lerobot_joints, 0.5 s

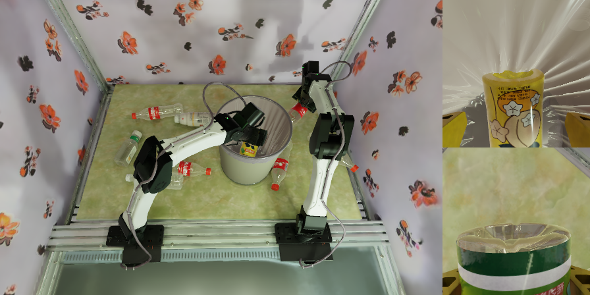R joints -5 129 116 -54 13 39, 527 -387 120, 37 -26 -89, -71 -70 -9, 58. L joints -55 121 107 -39 -9 -25, 346 -127 157, 47 -38 -79, -47 -87 14, 79. Camera -180 -1 942, 51 -1 -86, -2 -100 0
{"right_j1.pos": -5.0, "right_j2.pos": 128.8, "right_j3.pos": 116.3, "right_j4.pos": -53.6, "right_j5.pos": 13.3, "right_j6.pos": 39.1, "right_grip.pos": 62, "left_j1.pos": -55.4, "left_j2.pos": 121.3, "left_j3.pos": 107.0, "left_j4.pos": -38.6, "left_j5.pos": -9.4, "left_j6.pos": -25.1, "left_grip.pos": 84}

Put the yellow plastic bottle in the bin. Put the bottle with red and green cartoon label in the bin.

{"right_j1.pos": -5.0, "right_j2.pos": 128.8, "right_j3.pos": 116.3, "right_j4.pos": -53.6, "right_j5.pos": 13.3, "right_j6.pos": 39.1, "right_grip.pos": 56, "left_j1.pos": -57.5, "left_j2.pos": 115.2, "left_j3.pos": 120.9, "left_j4.pos": -48.6, "left_j5.pos": -5.7, "left_j6.pos": -35.1, "left_grip.pos": 85}
